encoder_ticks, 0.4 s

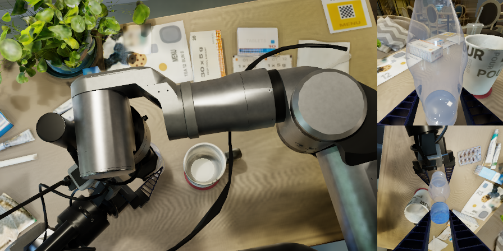R joints -103 -18 74 -84 -89 89 -116, 323 74 247, 0 0 -100, 91 42 0, 33. L joints -16 50 -65 -84 32 -33 88, 326 69 80, 57 -80 -17, -82 -58 0, 65. Camera 181 6 1040, 21 -4 -98, -18 -98 0
878,1839,2887,1097,1030,3066,727,33,1863,2613,1309,1087,2411,1674,3050,65

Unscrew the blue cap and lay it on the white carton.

877,1837,2885,1098,1028,3069,727,0,1863,2613,1309,1087,2411,1674,3050,31
